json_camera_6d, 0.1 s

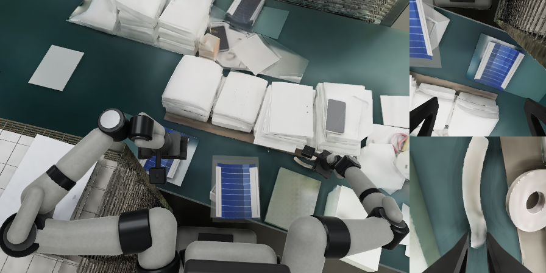R 464 134 1233, -18 29 94, 51 -79 34, 18. L -113 54 870, 5 38 92, -100 -1 6, 89. Camera 1212, 0 -39 -92
{"right": {"position": [0.464, 0.134, 1.233], "rotation": [-0.840, -0.543, 0.007, 0.513, -0.789, 0.338], "gripper": 0.018}, "left": {"position": [-0.113, 0.054, 0.870], "rotation": [-0.026, 0.926, -0.376, -0.998, -0.005, 0.056], "gripper": 0.089}}

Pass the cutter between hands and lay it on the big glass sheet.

{"right": {"position": [0.467, 0.131, 1.229], "rotation": [-0.838, -0.546, 0.015, 0.519, -0.788, 0.330], "gripper": 0.000}, "left": {"position": [-0.113, 0.054, 0.870], "rotation": [-0.026, 0.926, -0.376, -0.998, -0.005, 0.056], "gripper": 0.089}}
